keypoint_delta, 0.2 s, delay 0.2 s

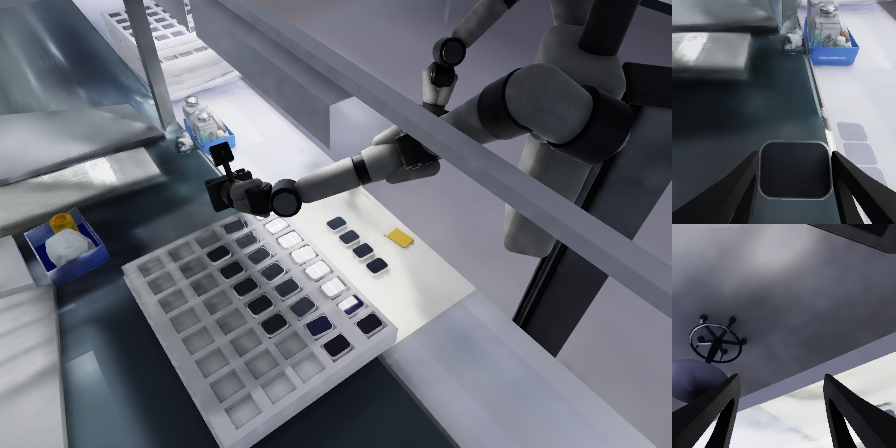R 217 750 1030, -18 98 0, 1 0 -100, 56. L -270 729 856, -48 38 79, 85 0 52, 47. Camera 846, 0 71 70, 100 0 0

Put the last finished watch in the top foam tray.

R500500500500500496500500505 L494479393491571449510567445
